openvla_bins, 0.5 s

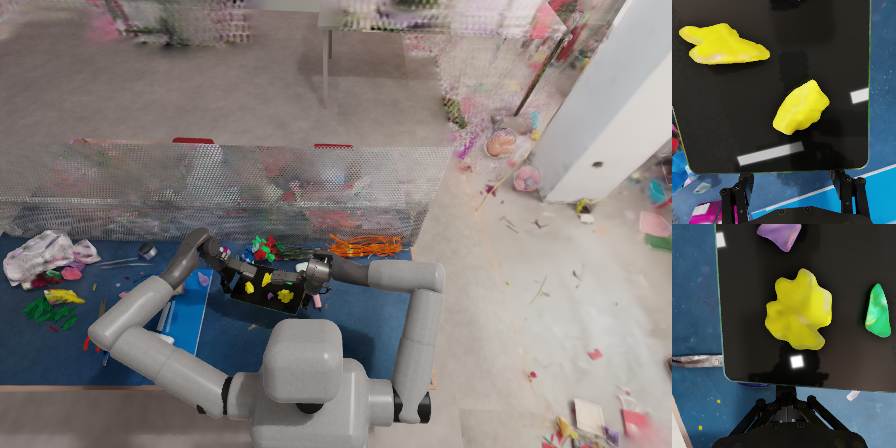R -119 291 1185, -27 58 77, 17 -75 63, 0. L -377 218 1220, 14 60 79, -26 79 -56, 72. Camera 1300, 2 -57 -82

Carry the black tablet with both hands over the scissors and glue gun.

106 128 128 128 128 129 0 106 128 128 128 128 128 255
